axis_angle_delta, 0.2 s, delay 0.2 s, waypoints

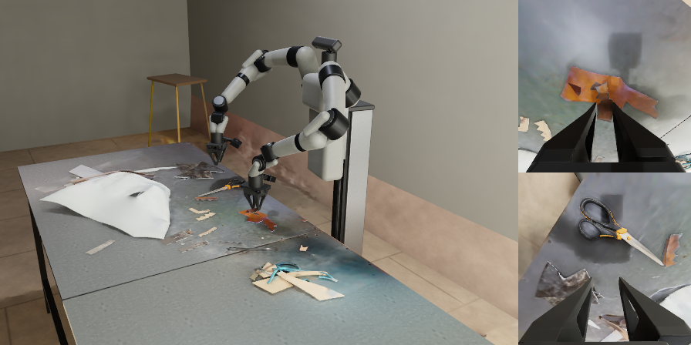R 366 -281 112, 0 -1 -100, 56 83 -1, 41. L 321 100 44, -1 0 -100, -57 82 0, 24. Camera 907 1765 829, -32 -88 -34, -94 34 0

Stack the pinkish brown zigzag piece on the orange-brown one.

right position: 0.0 0.0 0.0; rotation: 0.51 -0.17 0.84 0.5; gripper: 4.1
left position: 6.2 -10.6 0.1; rotation: 0.00 -0.02 -1.00 16.9; gripper: 1.8
